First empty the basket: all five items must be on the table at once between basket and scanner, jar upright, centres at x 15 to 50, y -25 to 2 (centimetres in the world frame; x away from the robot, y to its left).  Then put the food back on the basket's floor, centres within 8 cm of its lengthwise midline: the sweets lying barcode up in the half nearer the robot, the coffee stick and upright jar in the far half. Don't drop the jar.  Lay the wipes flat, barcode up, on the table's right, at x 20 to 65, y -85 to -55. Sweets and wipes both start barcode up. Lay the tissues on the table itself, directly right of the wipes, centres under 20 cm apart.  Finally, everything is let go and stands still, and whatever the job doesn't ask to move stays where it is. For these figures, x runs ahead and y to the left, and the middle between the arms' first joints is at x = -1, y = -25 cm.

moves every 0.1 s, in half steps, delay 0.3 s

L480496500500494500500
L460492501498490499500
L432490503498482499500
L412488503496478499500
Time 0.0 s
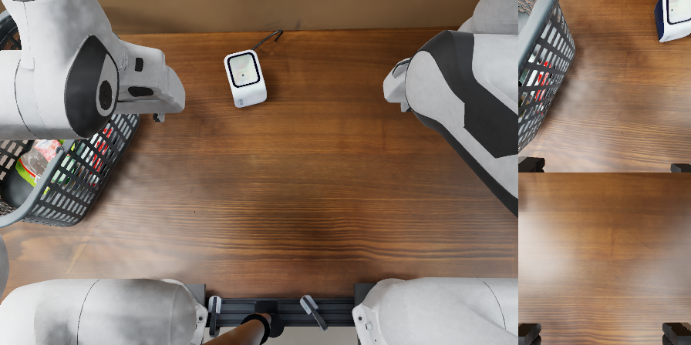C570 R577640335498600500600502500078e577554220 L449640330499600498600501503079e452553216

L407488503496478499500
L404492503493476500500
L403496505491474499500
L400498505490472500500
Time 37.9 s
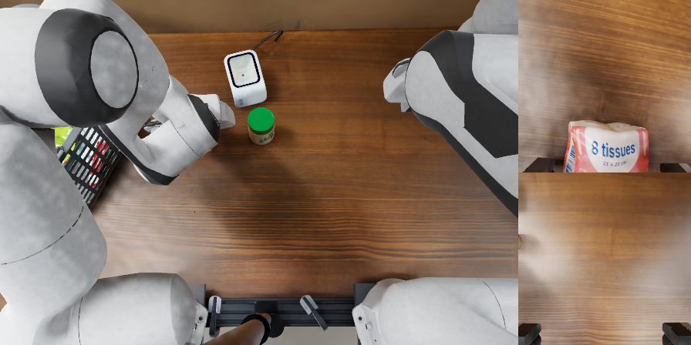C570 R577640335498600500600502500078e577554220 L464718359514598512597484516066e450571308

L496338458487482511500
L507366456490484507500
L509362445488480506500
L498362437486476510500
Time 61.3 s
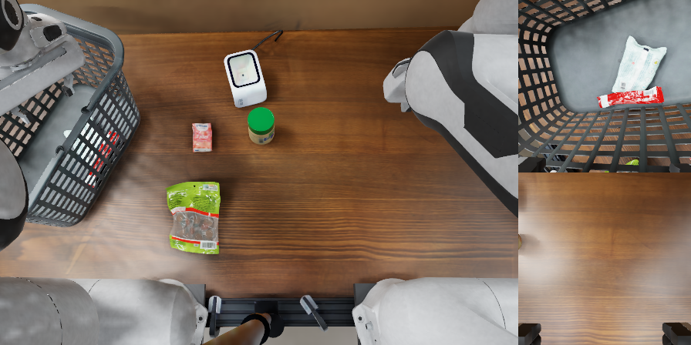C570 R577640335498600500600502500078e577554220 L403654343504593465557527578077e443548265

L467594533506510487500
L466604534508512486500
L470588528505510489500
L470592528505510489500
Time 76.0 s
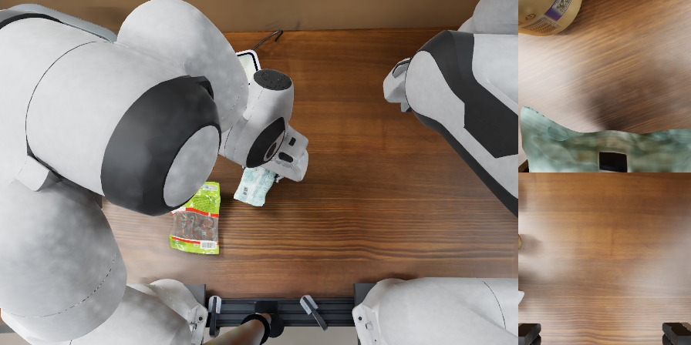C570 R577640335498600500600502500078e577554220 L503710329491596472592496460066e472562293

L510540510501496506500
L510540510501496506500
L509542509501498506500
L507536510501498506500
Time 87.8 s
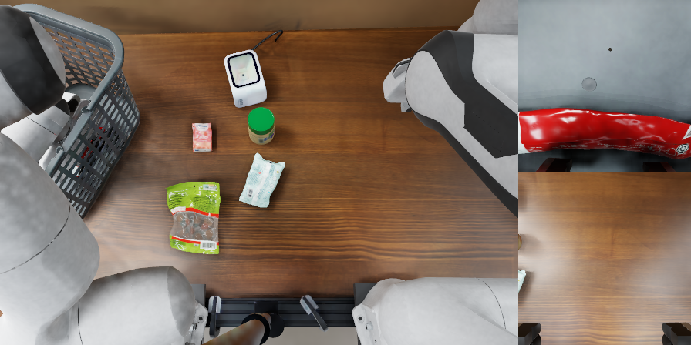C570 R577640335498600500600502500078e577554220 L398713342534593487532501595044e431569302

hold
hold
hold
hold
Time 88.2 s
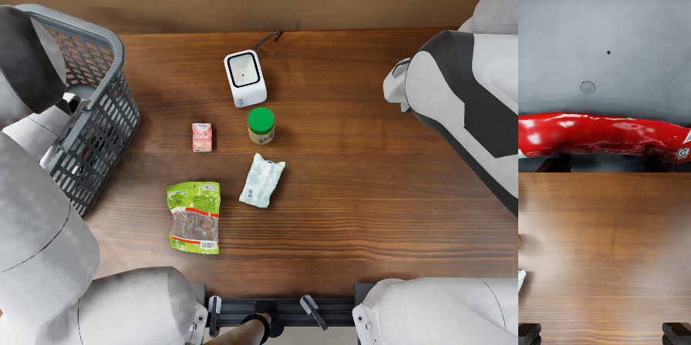C570 R577640335498600500600502500078e577554220 L398714343534593488533501595044e431570303

L496502502500494503500
L492502504500490503500
L483502507501480506500
L476500510501474506500
L469500510500468507500
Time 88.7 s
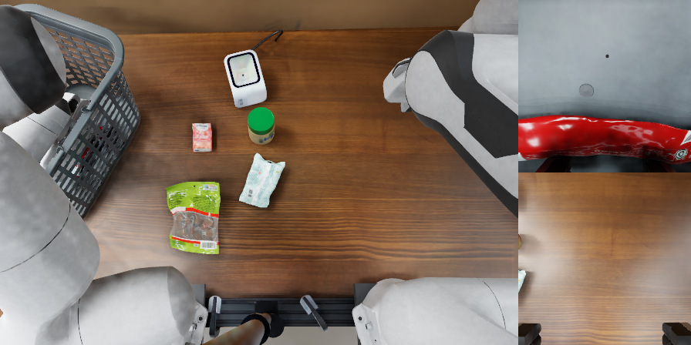C570 R577640335498600500600502500078e577554220 L397714343533594489532500595044e431570303

L465500512498464506500
L463500510497458508500
L461500509496454509500
L461500507496452509500
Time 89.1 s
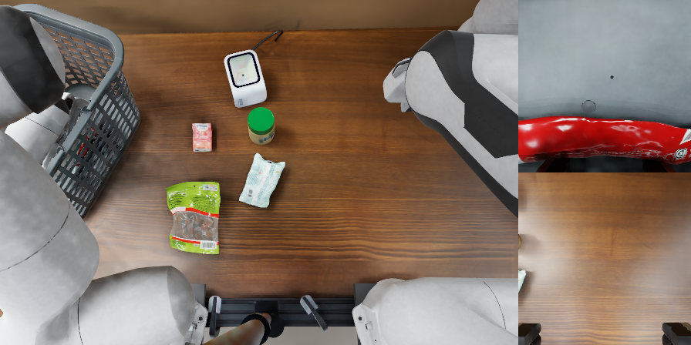C570 R577640335498600500600502500078e577554220 L395714345532595494522499598044e431570303

L460500504496452509500
L460500504496452509500
L462500502496452509500
L467500501495458507500
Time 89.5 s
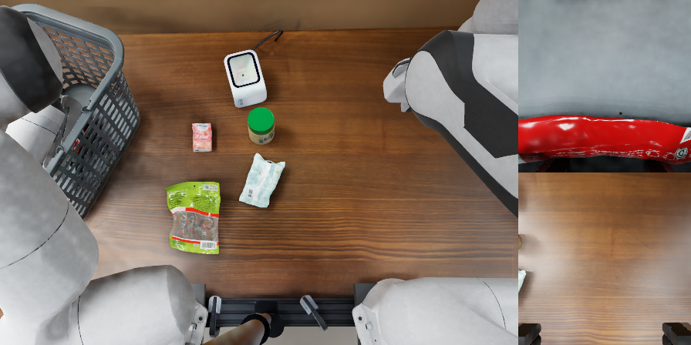C570 R577640335498600500600502500078e577554220 L390714346528596501501499600044e430571303

L473500500497466505500
L480498500495476504500
L486498500496484502500
L490498500497490500500
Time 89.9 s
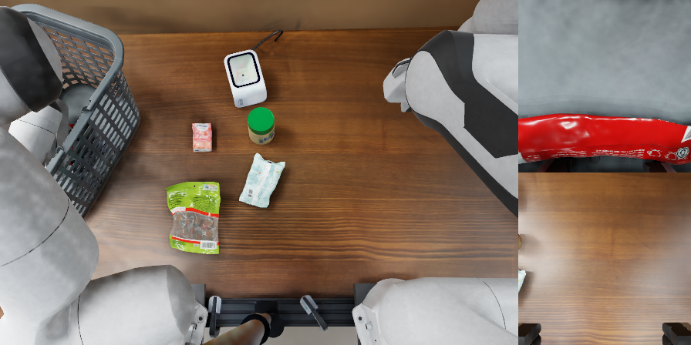C570 R577640335498600500600502500078e577554220 L385714346523597506481499598044e429571304

L493498500497492500500
L496476502497494500500
L499452502497494500500
L501442498497510500507
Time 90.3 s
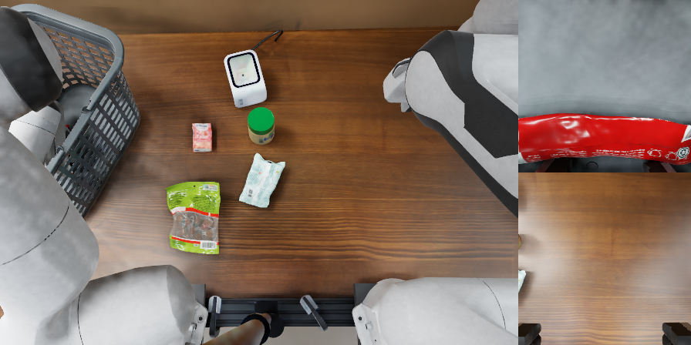C570 R577640335498600500600502500078e577554220 L384714346522597506475499597044e429572304

L505436493497526498507
L509442484496538495505
L509450477496548495500
L508458471495554494500
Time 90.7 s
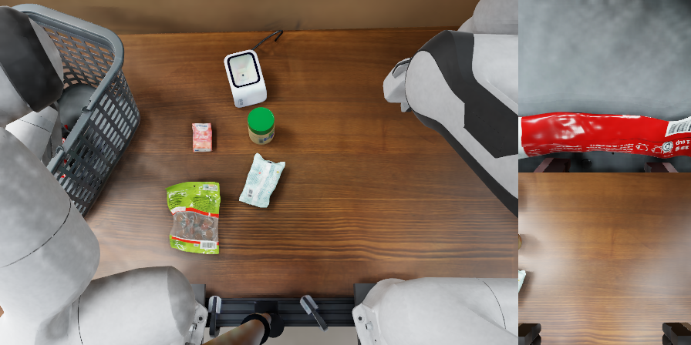C570 R577640335498600500600502500078e577554220 L382711348520598506476499597048e430571303

L508462469495558494500
L508464469496558492500
L506464470496558492500
L506464470496560492500
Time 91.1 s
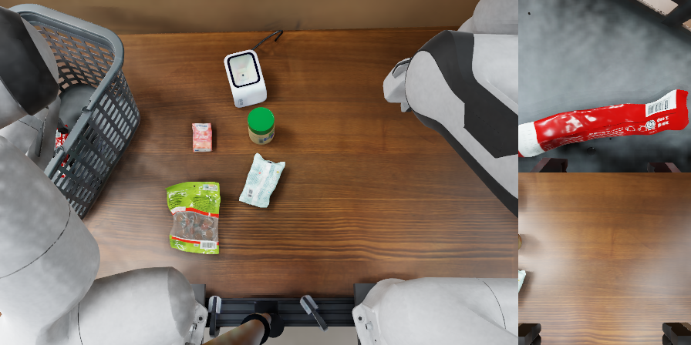C570 R577640335498600500600502500078e577554220 L381707347521598501498500600050e431568300

L504464471496560492500
L504466471496560492500
L504468471495558494500
L505468469495558494500
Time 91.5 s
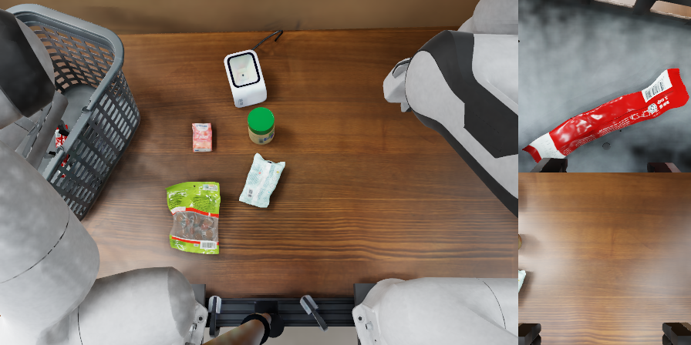C570 R577640335498600500600502500078e577554220 L381705345521598494522501597050e431567299

L505470469495558494500
L506470467496560492500
L506472467495560494500
L507472466495558494500
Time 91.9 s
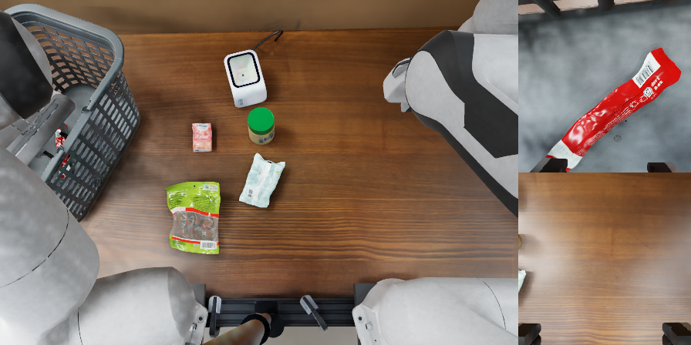C570 R577640335498600500600502500078e577554220 L381703343519597486552502585050e431566298

L511472464495558494500
L512472462495558494500
L515472462495560494500
L516474464495556494500
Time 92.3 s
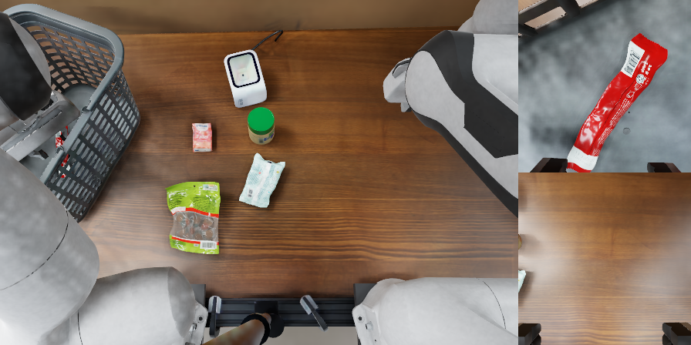C570 R577640335498600500600502500078e577554220 L380702342516597481572502570050e431565297

L519474467496552495500
L518476471496542495500
L519478474498534496500
L515480479500522497500
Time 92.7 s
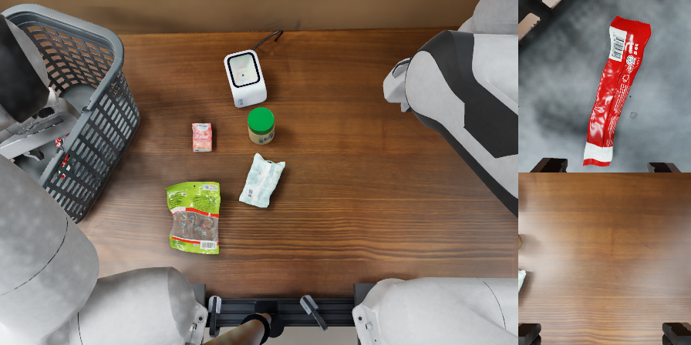C570 R577640335498600500600502500078e577554220 L380701338510596475590502544050e432564296

L514482480498514499500
L513482482498510499500
L512484484500508500500
L512484484500508500500
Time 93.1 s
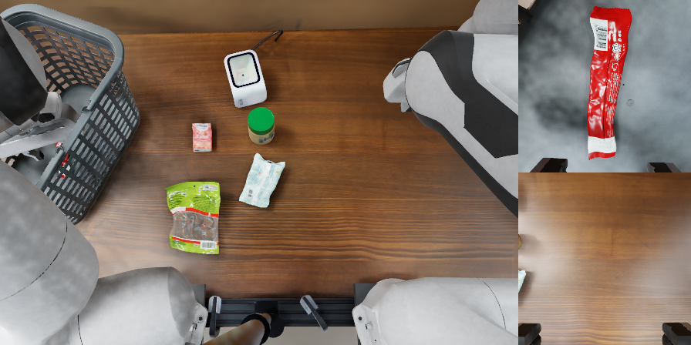C570 R577640335498600500600502500078e577554220 L380700337509596473595500532050e432563294

L509484487
L507488490
L503494495
hold
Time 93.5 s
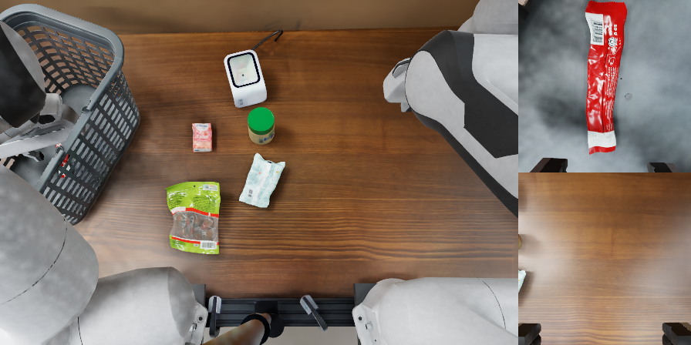C570 R577640335498600500600502500078e577554220 L381699336508596473596500529050e432562293

hold
L496504502
L496504502
L496504502
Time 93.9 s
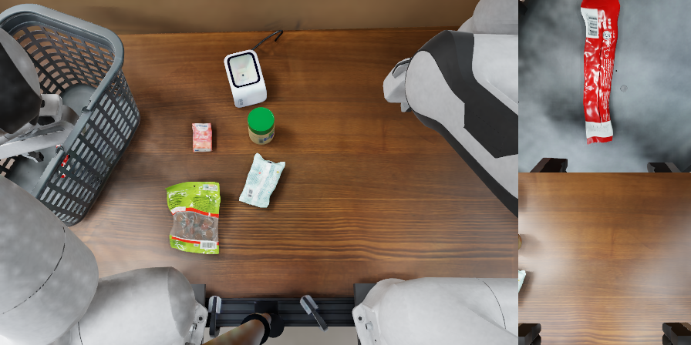C570 R577640335498600500600502500078e577554220 L382697335508596473596500527050e433560291

L496504502
L496504502
L496504502
L497504500
L497504500
L493522495
L490540490502500501500
L488556486504502501500
L489560485506502502500
L495554487
L500544493
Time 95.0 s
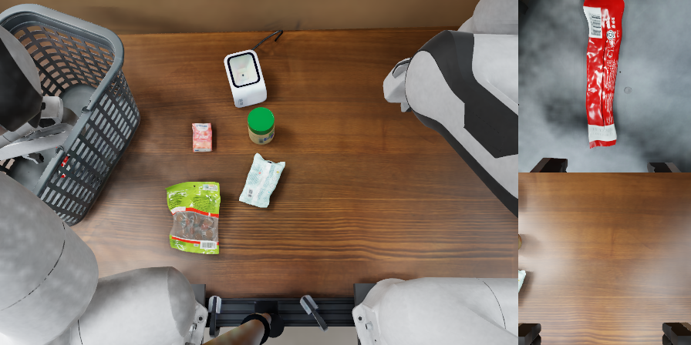C570 R577640335498600500600502500078e577554220 L381700334506596474596501527050e432561292

L502536497
L503522502505498496500
L503520502505498496500
L502518504502496497500
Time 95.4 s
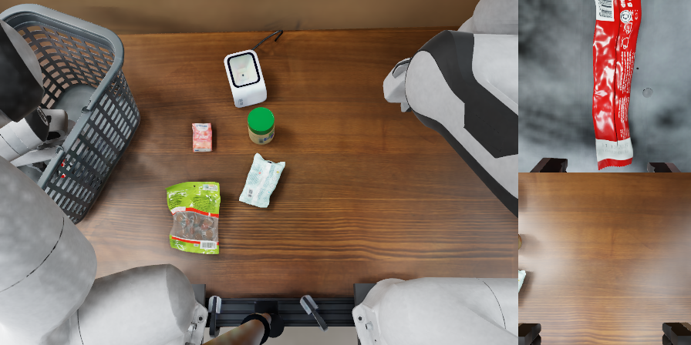C570 R577640335498600500600502500078e577554220 L380707332504597474597502525050e430565296

L502518504
L502520504
L503522507
L500522507
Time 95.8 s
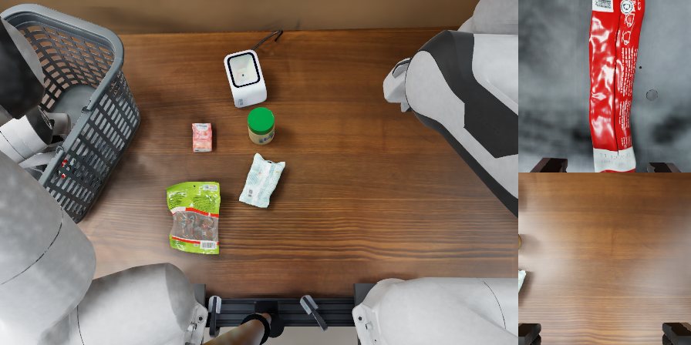C570 R577640335498600500600502500078e577554220 L380710331505597475597502525050e429567298

L500518507
L499512509
L497508510
L497504510
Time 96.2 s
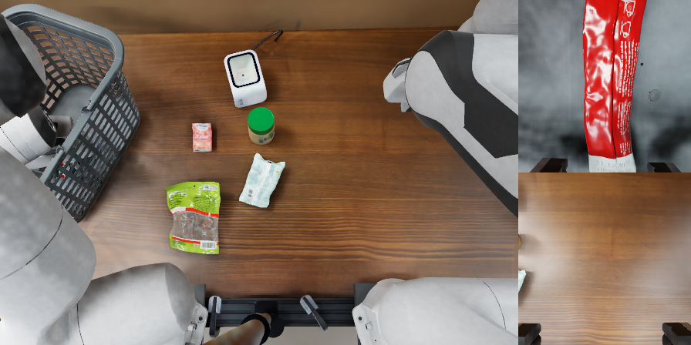C570 R577640335498600500600502500078e577554220 L380713331505597475597502525050e428568299

L497504510504496498495
L498504506504498498495
L499504504501500498494
L499502502501500498494
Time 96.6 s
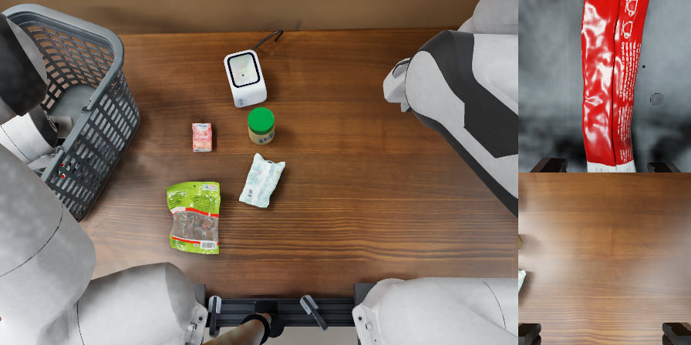C570 R577640335498600500600502500078e577554220 L380713331505597475597501525049e428569300

L500500500500500500494
L500500500500500500494
L500498500500500500494
L500498500500500500495
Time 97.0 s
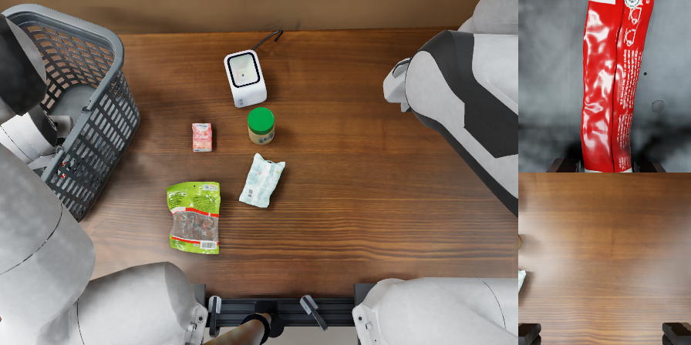C570 R577640335498600500600502500078e577554220 L380714332506597476597500526033e427569300

L500498500500500500494
L501498498500500500495
L501498498500500500495
L501498498500500500507
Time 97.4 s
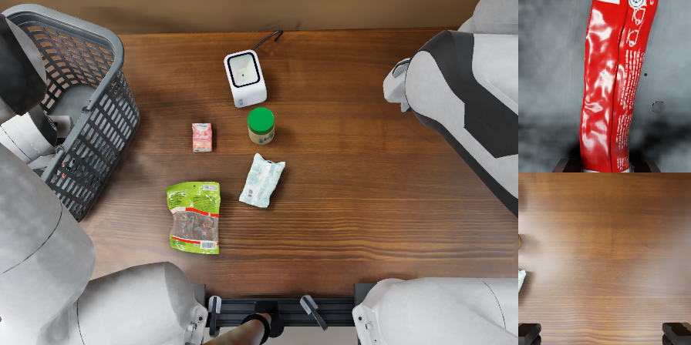C570 R577640335498600500600502500078e577554220 L380714332506597476597500526027e427569300

L501498498
L501498498
L501498498
L501480498
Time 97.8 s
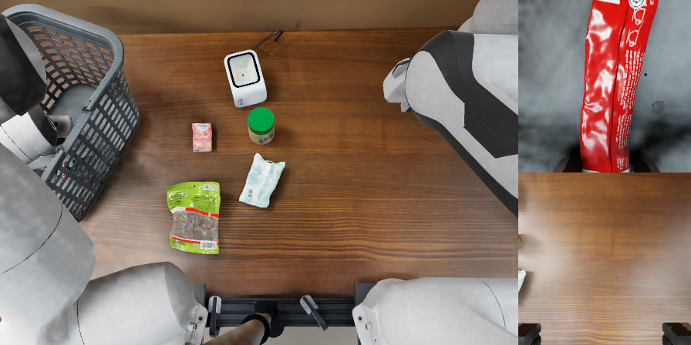C570 R577640335498600500600502500078e577554220 L380714332506597476597500526027e427569300

L501460498
L503436500
L504416498
L511388498498490499500
L518368498496482499500
L530346499494472501500
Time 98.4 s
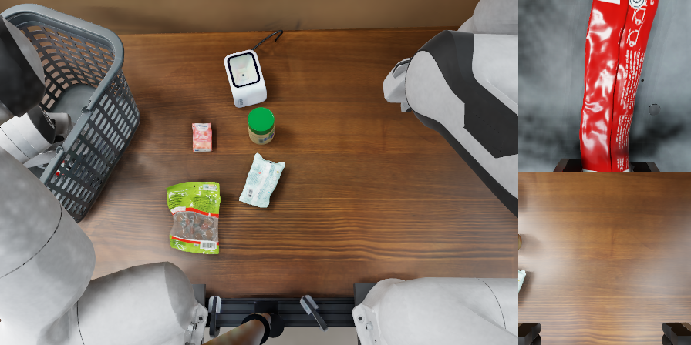C570 R577640335498600500600502500078e577554220 L379711333506597478596500526027e428567298

L539334501496468502500
L550328502496462502500
L558330497496460502500
L566336493496458502500
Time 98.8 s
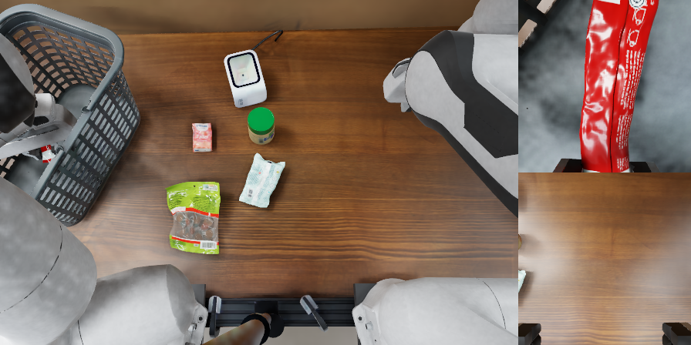C570 R577640335498600500600502500078e577554220 L380695336509597479594499534027e432559289

L572342492496456502500
L583350490495454504500
L592358492495452504500
L607370491494452505500
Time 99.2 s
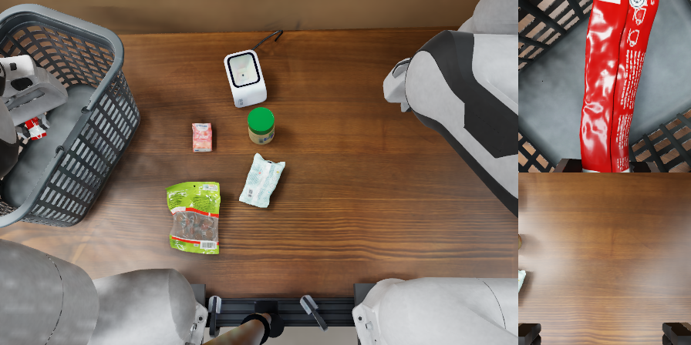C570 R577640335498600500600502500078e577554220 L387671340513597482586498551027e438551272

L619382492494454505500
L618408486494460505500
L612432481495466504500
L604450478496470502500
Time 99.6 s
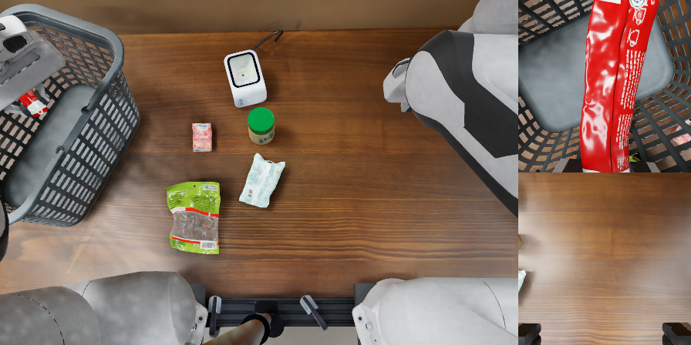C570 R577640335498600500600502500078e577554220 L399650343517597485572498569027e443547256

L578470477496476499500
L579478475496478499500
L585482477496476499500
L598482476496474499500
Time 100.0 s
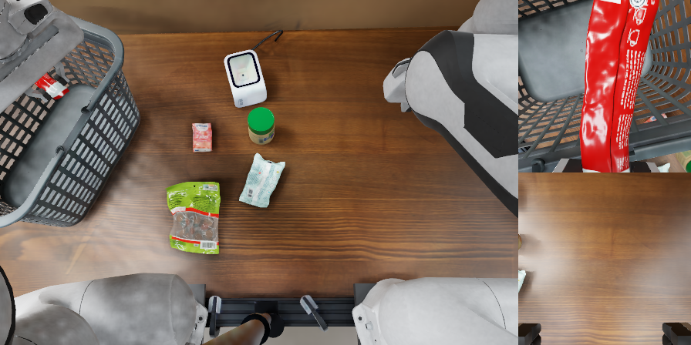C570 R577640335498600500600502500078e577554220 L415639344517598487562499579027e447547246

L582484478494478501500
L583490476496478502500
L586496476496476502500
L598500476497474500500
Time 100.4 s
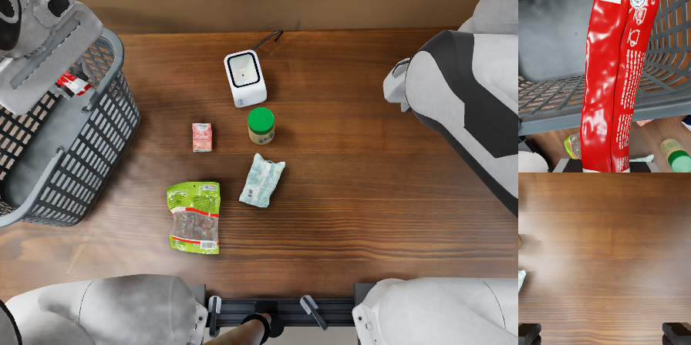C570 R577640335498600500600502500078e577554220 L426637344519598489554499584027e449547241

L579502478499478502500
L578512480499478502500
L579522482500474503500
L586530486500470503500
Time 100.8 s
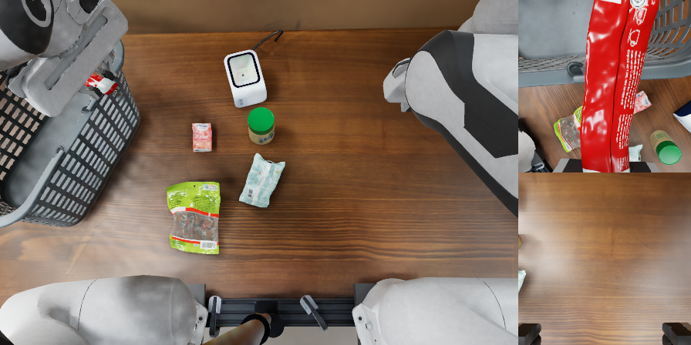C570 R577640335498600500600502500078e577554220 L439636343520597489547501588027e450547238

L569526486500476503500
L568534484500476503500
L566542486502472504500
L574552486502468504500
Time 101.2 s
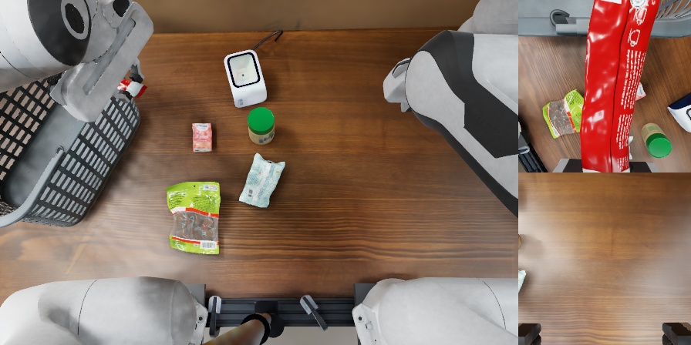C570 R577640335498600500600502500078e577554220 L450639343521597490538501592027e452547236

L559544486500474503500
L555554488500474503500
L552564493499472502500
L558578495499468502500
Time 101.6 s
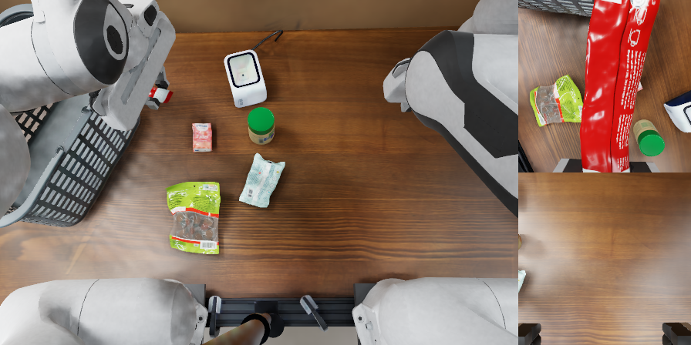C570 R577640335498600500600502500078e577554220 L459644343521597493530500596027e453547236

L546566494499474502500
L543572494498474503500
L541578497498472503500
L544588497499470502500
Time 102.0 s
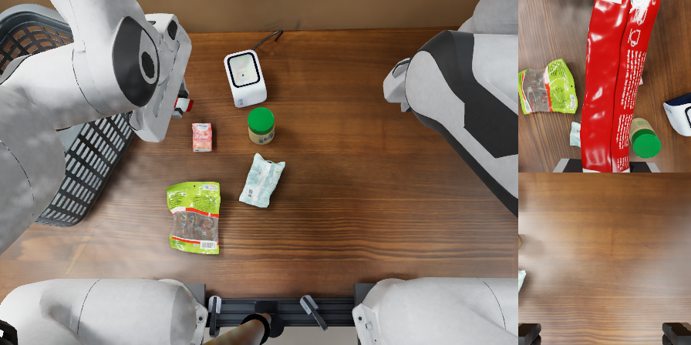C570 R577640335498600500600502500078e577554220 L468652343522597497517499598027e454547238

L537574497497476500500
L533578494496478502500
L531582498496476502500
L533592499499474502500
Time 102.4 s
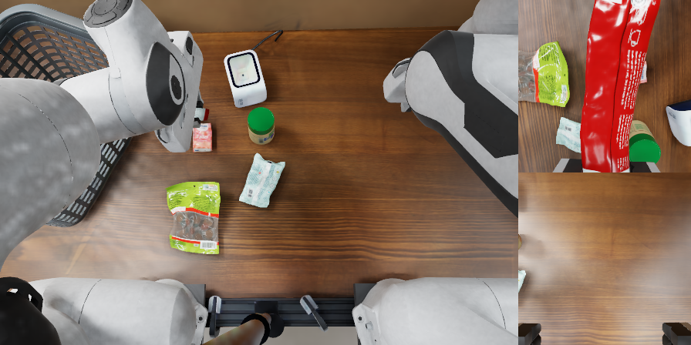C570 R577640335498600500600502500078e577554220 L474663343522598500506499600027e455547246

L528578498499478502500
L527582497496480502500
L526586499496478502500
L527596500499476502500
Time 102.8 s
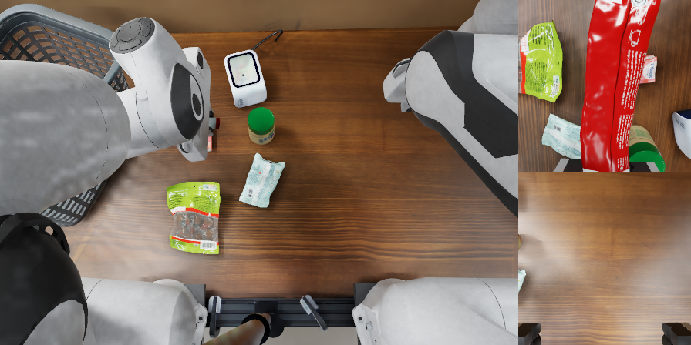C570 R577640335498600500600502500078e577554220 L478674343522598502497499600027e456547256

L524580500499480502500
L523584502496484502500
L523588506497484500500
L522596511500482500500
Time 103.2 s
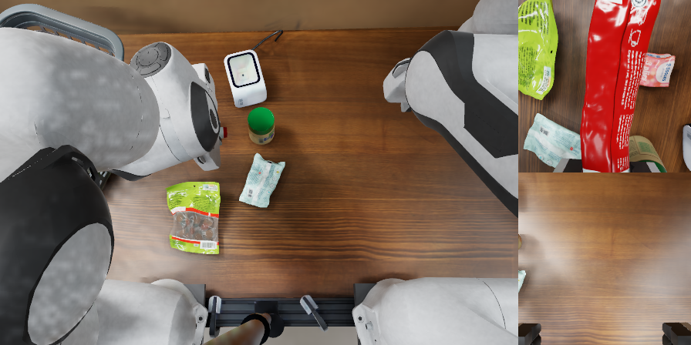C570 R577640335498600500600502500078e577554220 L480685343521598504487499599027e458549268

L520582510499488502500
L517586510499488502500
L512582514500488500500
L510574514500488500500
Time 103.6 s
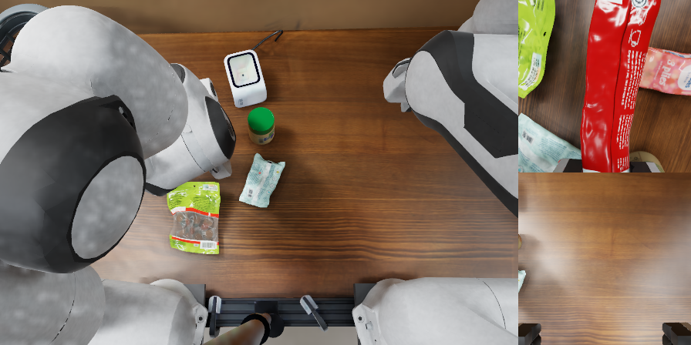C570 R577640335498600500600502500078e577554220 L482695342521598505478499598027e460553279

L509570511498492499500
L506562512
L507554510
L506540509
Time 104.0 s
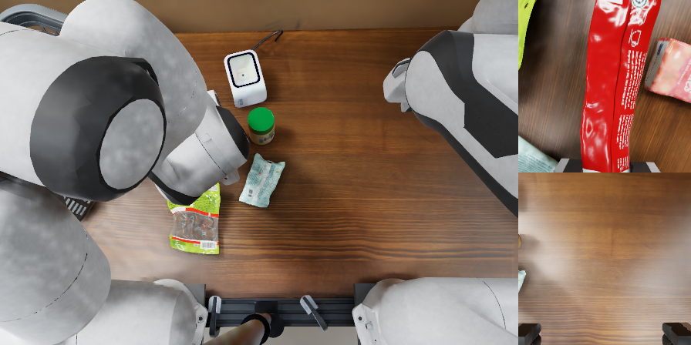C570 R577640335498600500600502500078e577554220 L484706342519598506472499596027e461559293

L506532509
L506528509
L507526507
L505526506
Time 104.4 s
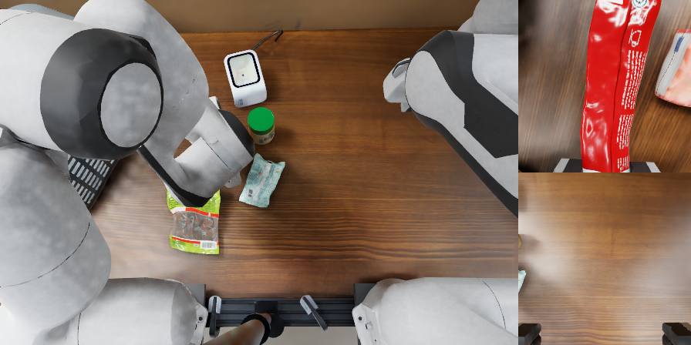C570 R577640335498600500600502500078e577554220 L484713342519598506471500596027e459566302

L504528505
L504528505
L504522505
L504516505
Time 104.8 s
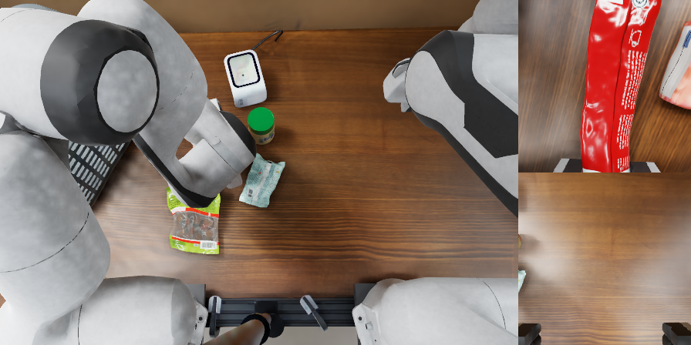C570 R577640335498600500600502500078e577554220 L484716343520598506471500596027e456569306

L504510505
L505506506
L504504505
L505504503
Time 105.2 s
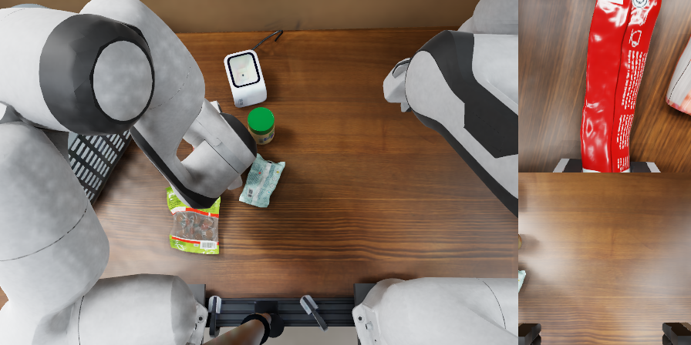C570 R577640335498600500600502500078e577554220 L484719343520598505470501596027e454572309

L503504502
L502504501
hold
hold
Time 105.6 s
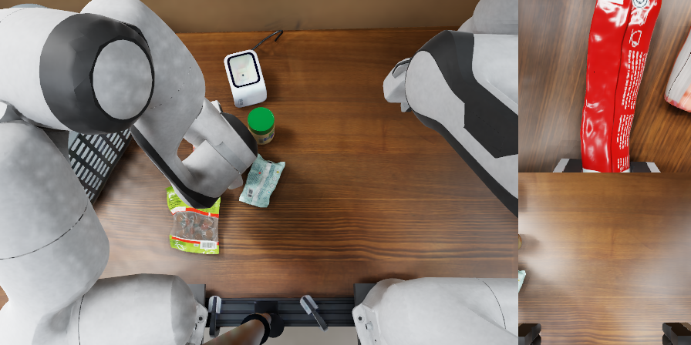C570 R577640335498600500600502500078e577554220 L484719343520598506471500596027e454572309

hold
hold
hold
L500498500500500500525
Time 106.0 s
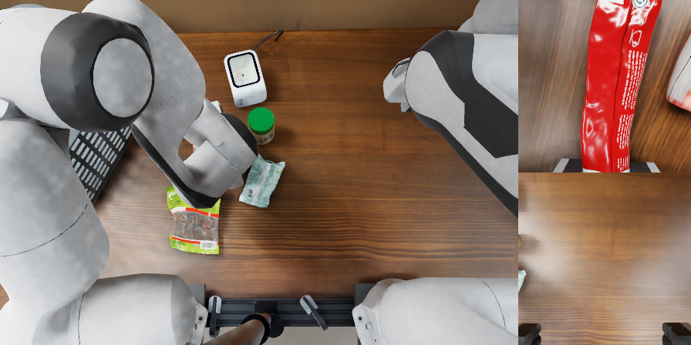C570 R577640335498600500600502500078e577554220 L485720343520598506471500596027e454573310

L500498500500500500525
L500498500500500500516
hold
hold
